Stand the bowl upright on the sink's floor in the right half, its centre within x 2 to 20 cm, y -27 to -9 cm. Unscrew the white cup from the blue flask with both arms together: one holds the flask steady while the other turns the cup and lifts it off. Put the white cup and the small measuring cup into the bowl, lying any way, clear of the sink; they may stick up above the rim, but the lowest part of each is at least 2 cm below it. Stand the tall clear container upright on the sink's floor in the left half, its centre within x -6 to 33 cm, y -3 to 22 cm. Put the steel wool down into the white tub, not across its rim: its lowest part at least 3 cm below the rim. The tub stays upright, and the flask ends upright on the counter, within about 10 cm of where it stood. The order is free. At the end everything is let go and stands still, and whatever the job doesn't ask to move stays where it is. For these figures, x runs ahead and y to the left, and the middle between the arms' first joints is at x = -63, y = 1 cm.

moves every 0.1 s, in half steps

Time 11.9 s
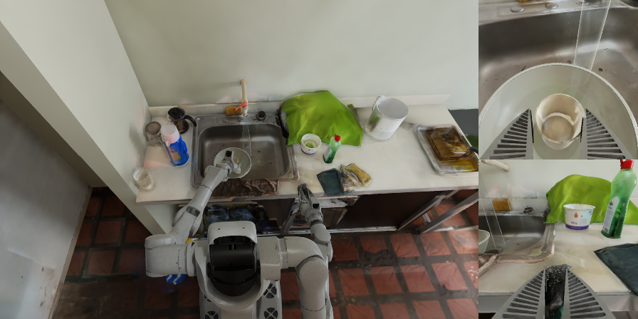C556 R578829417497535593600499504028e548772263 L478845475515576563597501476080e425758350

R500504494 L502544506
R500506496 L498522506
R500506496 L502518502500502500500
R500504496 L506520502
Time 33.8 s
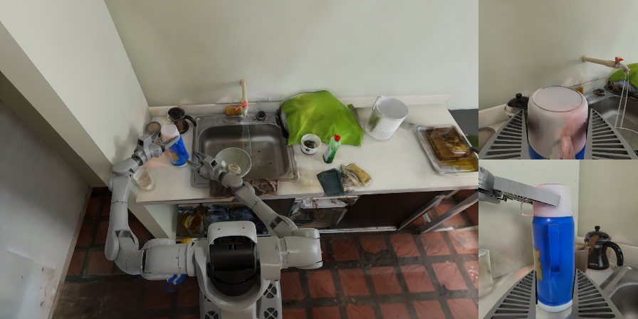C556 R418801456423514563563501577059e528773331 L396769473545528585588503452097e370745315

R463502528
R477496519
R479496513
R479500513
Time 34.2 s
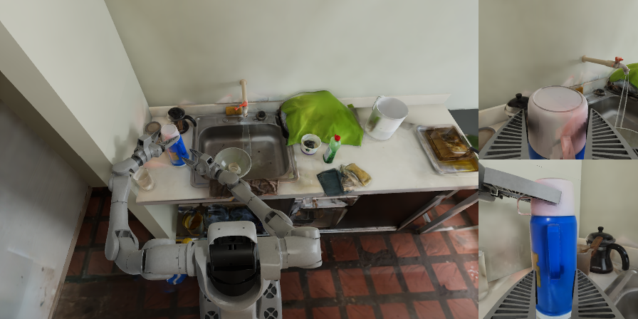C556 R413801460423514562563500578059e522769336 L396769473545528585588503452097e370745315

R479500513500498502500
R483498511
R488498509
R490498507
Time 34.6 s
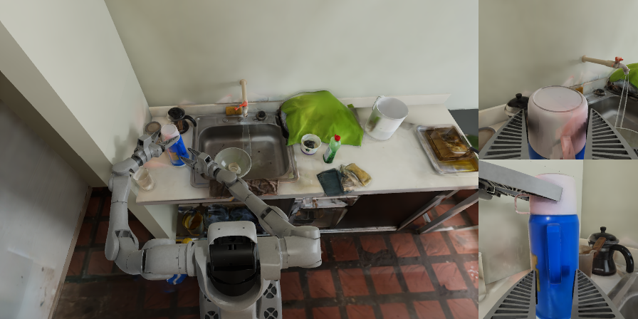C556 R411802462422513562562500578059e518765339 L396769473545528585588503452097e370745315

R490500507
R490500507
R488498507
R492496506
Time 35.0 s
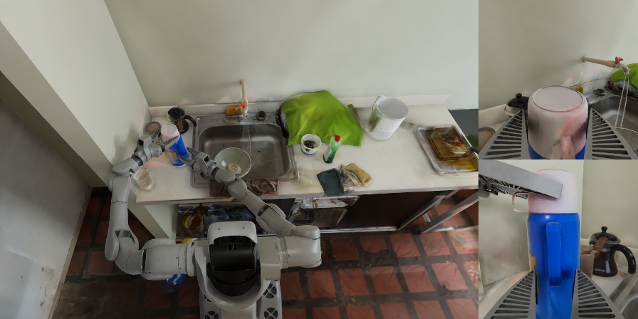C556 R409802463422513562562500578059e515763341 L396769473545528585588503452097e370745315

R496496502
hold
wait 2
R500498496
R502496492
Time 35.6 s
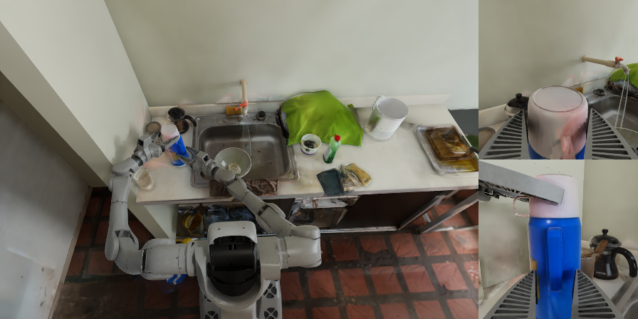C556 R408800463422512561562500579059e515762341 L396769473545528585588503452097e370745315

R506502490
R506508494
R504508496
R502508498
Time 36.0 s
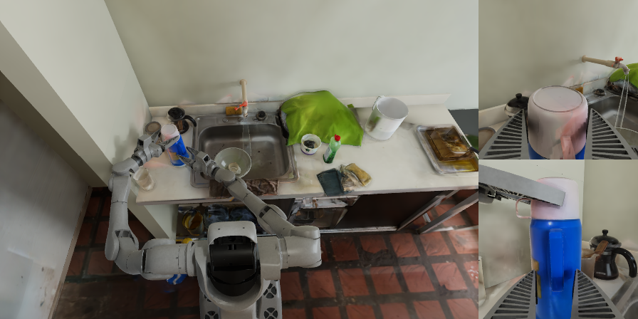C556 R409800462422512561562500579059e516764340 L396769473545528585588503452097e370745315

R502508498
R502508498
R502508500
R500506500
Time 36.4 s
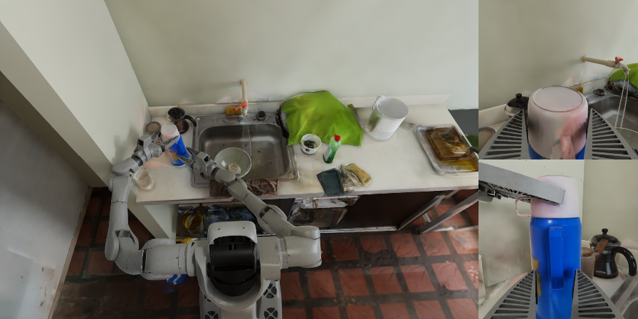C556 R409801462422513562562500578059e516764340 L396769473545528585588503452097e370745315

hold
hold
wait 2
R500500500502498500493
R500500500502498500493
